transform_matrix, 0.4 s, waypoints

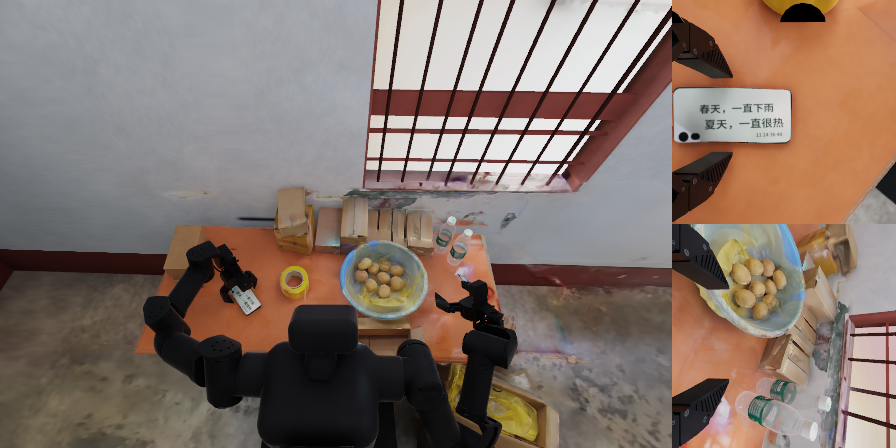R 374 -433 175, 74 35 -58, 41 -91 -3, 108. L 414 356 9, -8 -7 -99, -64 77 0, 94. Camera -191 -43 1388, 57 1 -82, 1 -100 -1
right matrix: 0.535 0.409 0.739 0.374 0.217 -0.912 0.348 -0.433 0.816 -0.026 -0.577 0.175; gripper: 0.108
left matrix: -0.761 -0.643 -0.083 0.414 -0.640 0.766 -0.066 0.356 0.106 0.003 -0.994 0.009; gripper: 0.094

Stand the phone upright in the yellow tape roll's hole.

left matrix: -0.761 -0.643 -0.083 0.414 -0.640 0.766 -0.066 0.356 0.106 0.003 -0.994 0.005; gripper: 0.049
